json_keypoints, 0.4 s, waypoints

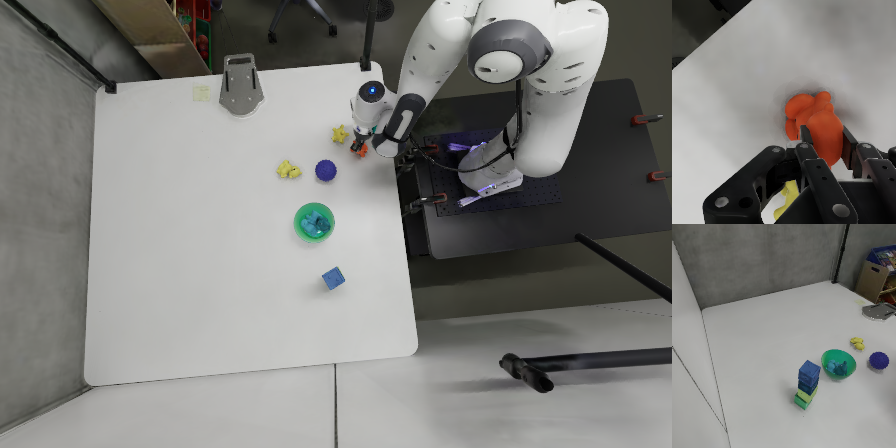R 389 -183 67, 0 0 -100, 62 79 0, 29. Camera 543 276 1131, -2 -15 -99, -99 12 0
{"arm": {"points": [388.8, -183.2, 186.8, 373.6, -202.3, 66.8, 403.6, -164.1, 66.8]}}

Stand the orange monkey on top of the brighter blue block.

{"arm": {"points": [389.2, -181.9, 341.9, 382.0, -189.5, 221.9, 395.9, -175.0, 221.9]}}
